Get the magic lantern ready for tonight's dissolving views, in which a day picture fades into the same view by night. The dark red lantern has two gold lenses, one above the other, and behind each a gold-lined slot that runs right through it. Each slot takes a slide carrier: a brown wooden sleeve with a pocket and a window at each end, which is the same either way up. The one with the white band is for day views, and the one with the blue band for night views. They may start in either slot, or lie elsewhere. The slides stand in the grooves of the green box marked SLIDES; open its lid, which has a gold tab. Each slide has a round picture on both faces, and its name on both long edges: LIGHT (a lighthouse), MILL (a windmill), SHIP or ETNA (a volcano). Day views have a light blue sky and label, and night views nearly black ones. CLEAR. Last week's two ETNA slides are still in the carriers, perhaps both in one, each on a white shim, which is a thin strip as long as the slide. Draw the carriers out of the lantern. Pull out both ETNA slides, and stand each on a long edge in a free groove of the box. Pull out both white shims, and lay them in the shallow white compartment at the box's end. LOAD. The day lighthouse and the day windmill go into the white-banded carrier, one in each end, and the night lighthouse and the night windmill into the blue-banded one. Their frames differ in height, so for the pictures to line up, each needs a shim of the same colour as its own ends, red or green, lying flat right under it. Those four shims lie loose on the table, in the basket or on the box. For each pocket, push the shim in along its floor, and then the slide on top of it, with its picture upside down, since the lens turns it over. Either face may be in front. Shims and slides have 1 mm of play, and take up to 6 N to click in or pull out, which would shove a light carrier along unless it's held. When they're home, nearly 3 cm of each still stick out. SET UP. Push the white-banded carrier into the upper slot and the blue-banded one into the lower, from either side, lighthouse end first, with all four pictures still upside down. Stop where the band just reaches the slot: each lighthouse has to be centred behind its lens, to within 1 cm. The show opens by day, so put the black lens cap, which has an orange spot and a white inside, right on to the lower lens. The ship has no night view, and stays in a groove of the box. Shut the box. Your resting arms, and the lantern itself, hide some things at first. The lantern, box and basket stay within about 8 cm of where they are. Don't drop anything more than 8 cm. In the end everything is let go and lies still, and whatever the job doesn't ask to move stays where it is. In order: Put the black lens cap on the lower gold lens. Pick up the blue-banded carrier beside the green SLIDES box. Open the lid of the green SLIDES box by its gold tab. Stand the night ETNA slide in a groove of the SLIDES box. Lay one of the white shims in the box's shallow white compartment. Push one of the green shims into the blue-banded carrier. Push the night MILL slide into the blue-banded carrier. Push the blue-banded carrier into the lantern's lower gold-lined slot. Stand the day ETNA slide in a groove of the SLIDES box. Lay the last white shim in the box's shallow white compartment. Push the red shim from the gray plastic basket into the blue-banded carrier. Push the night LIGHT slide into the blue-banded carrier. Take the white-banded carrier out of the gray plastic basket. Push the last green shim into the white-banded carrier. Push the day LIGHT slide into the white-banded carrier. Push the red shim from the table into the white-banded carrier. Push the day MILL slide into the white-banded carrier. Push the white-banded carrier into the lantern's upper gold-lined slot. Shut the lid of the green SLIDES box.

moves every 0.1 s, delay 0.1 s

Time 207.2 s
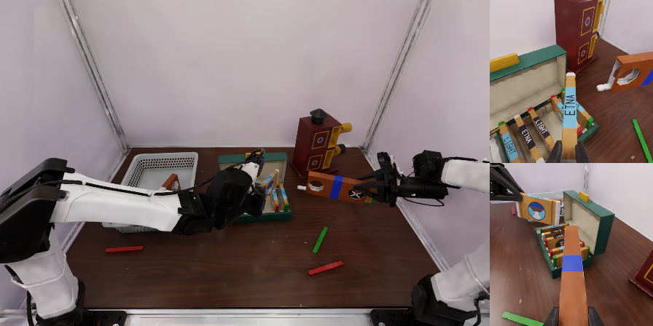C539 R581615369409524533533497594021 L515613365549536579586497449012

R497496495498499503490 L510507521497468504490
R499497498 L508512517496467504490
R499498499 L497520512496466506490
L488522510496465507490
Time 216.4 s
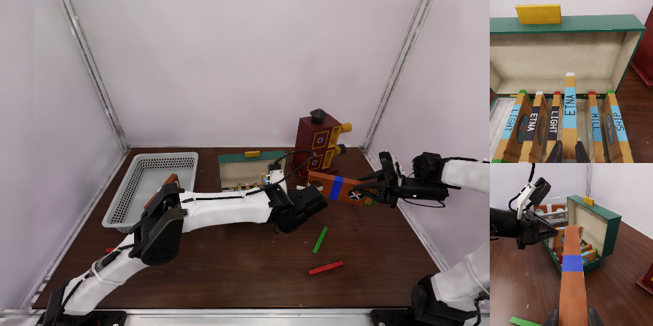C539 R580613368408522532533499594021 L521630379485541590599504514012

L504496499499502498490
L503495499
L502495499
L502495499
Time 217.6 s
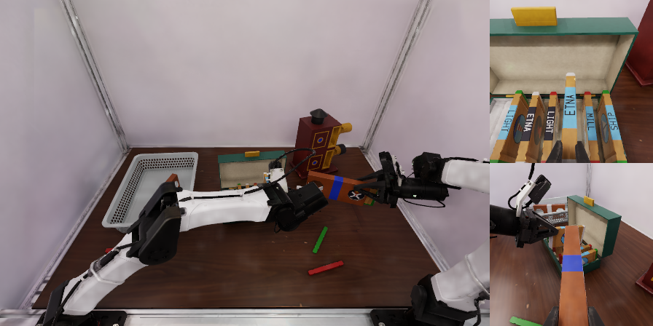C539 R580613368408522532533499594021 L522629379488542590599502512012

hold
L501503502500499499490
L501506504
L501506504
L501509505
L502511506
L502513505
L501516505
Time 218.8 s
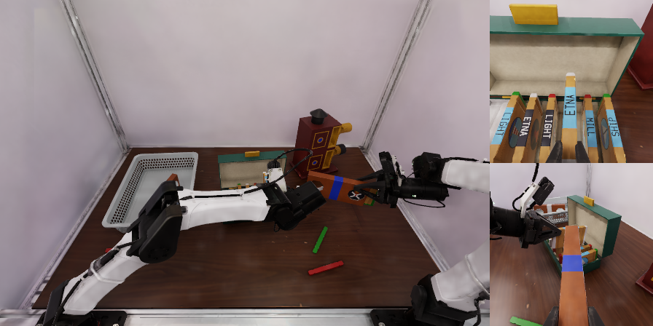C539 R580613368408522532533499594021 L521631381488541590599500514012

L500513502
L500513501
L500513501
L500514501
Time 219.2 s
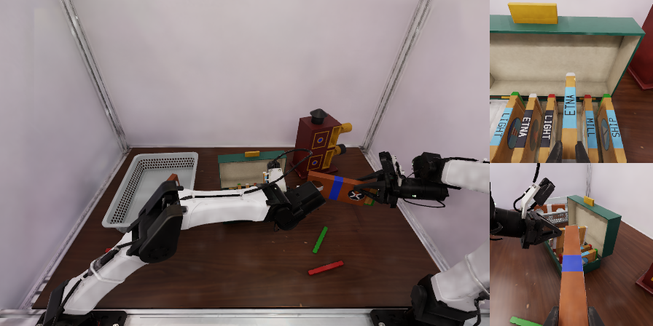C539 R580613368408522532533499594021 L522631381488541590599500513012

L500516502
L501519503499500501490
L501519503
L501522502
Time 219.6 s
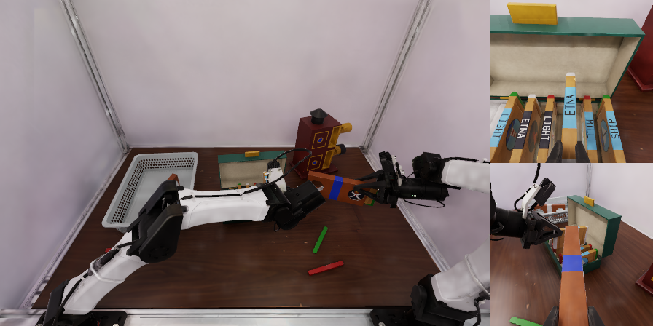C539 R580613368408522532533499594021 L522631382488541590599499514012

L501522501
L501523500
L501524502499501503490
L502523504
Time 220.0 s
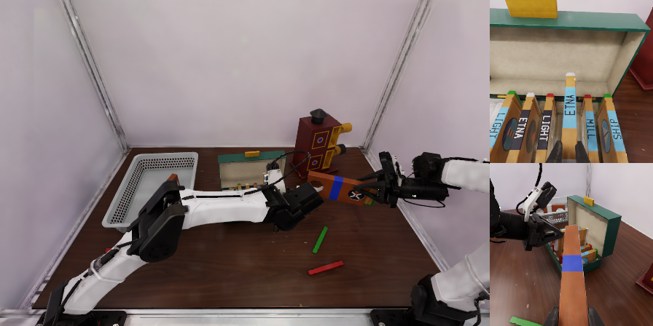C539 R580613368408522532533499594021 L522633382488541591599499514012

L502520505502500502490
L502517506505500501490
L502518502508499502490
L501516500511499502490
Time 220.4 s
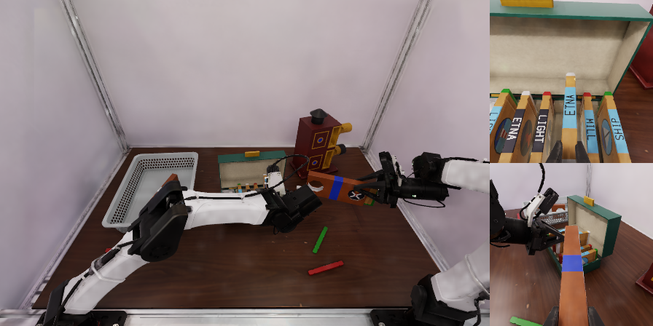C539 R580613368408522532533499594021 L522636383488537592599498513012

L500500500500500500490
L500500500500500500490
hold
hold
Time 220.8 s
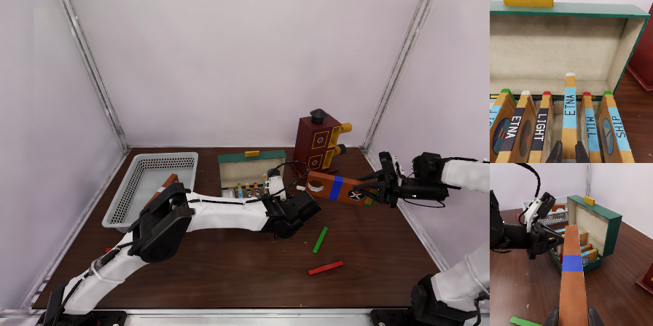C539 R580613368408522532533499594021 L522637383488534593599499513012

hold
L497495499498500501490
L495490498497500503490
L493482494495499504490
L493475489493499503490
L495466483493498502490
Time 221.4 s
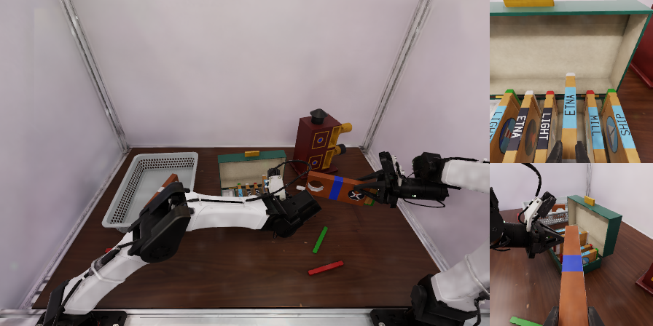C539 R580613368408522532533499594021 L521635382486537592599504513012

L495463478492498501490
L500468478494499500490
L504480481496500499490
L507503487497501501490
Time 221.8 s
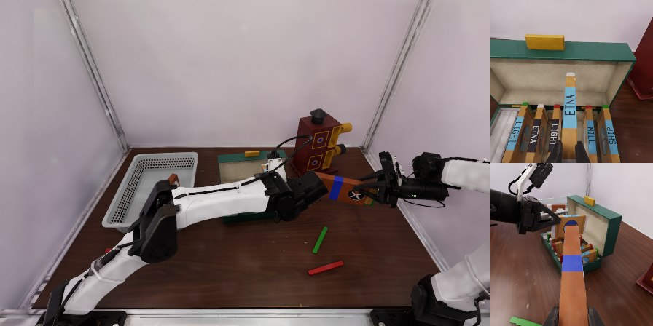C539 R580613368408522532533499594021 L521619380487541590599498516012

L508520493498502501490
L506528498498501502490
L504527499
L505519499500501501490
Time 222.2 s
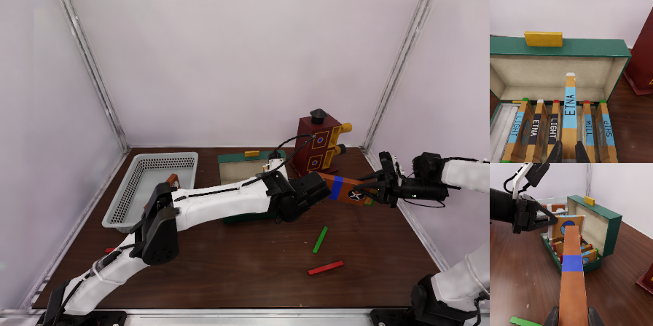C539 R580613368408522532533499594021 L521622379487543589599500515012

L504518499
L503516500
L503514501500501501490
L502509502
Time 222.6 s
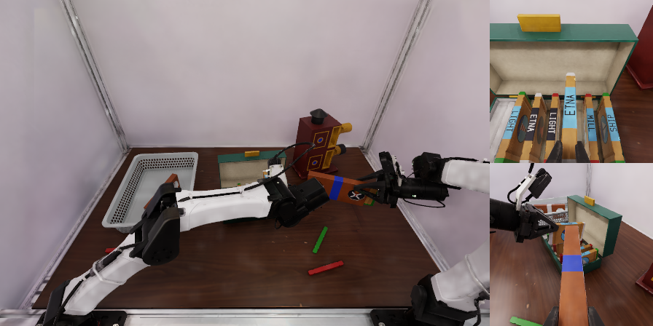C539 R580613368408522532533499594021 L521628379486544589599502514012

L502503502
L501503502
L501502501
hold
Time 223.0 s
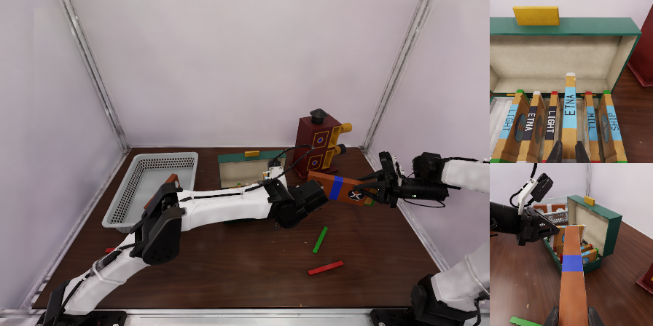C539 R580613368408522532533499594021 L521629380487544589599501514012

hold
hold
hold
hold
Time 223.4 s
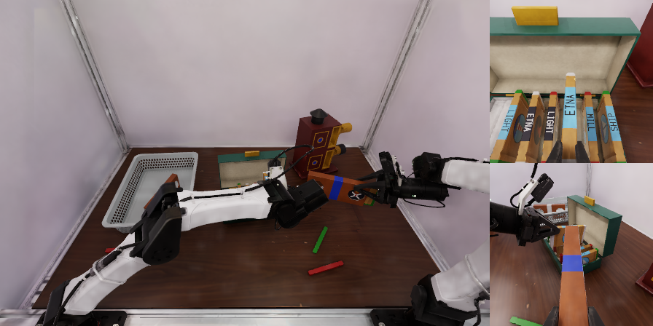C539 R580613368408522532533499594021 L522629380487543589599501514012

hold
hold
hold
L501502501
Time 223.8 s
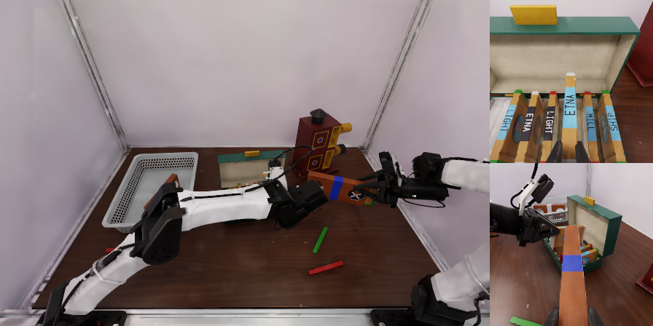C539 R580613368408522532533499594021 L522629380487543589599501514012

L502504502502500500490
L502505503
L501507504
L501506505
L500506505
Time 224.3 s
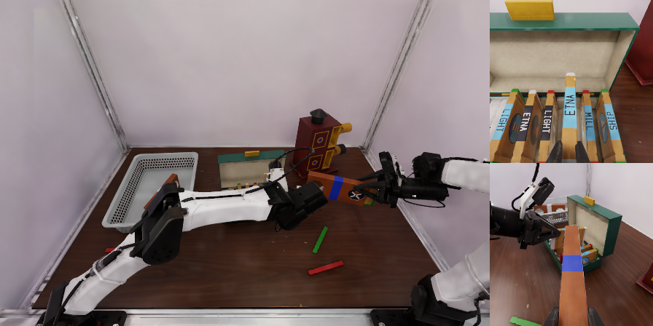C539 R580613368408522532533499594021 L523631380488543590599501513012

L498508505
L496511506
L496511505501499502490
L497505505
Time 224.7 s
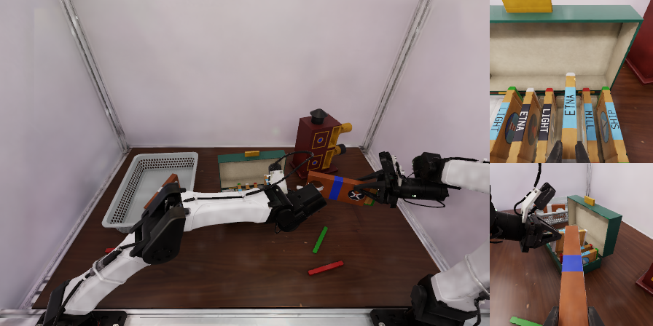C539 R580613368408522532533499594021 L522634381488543589599502513012

L499500504
L499500503
L498500503
L498500503
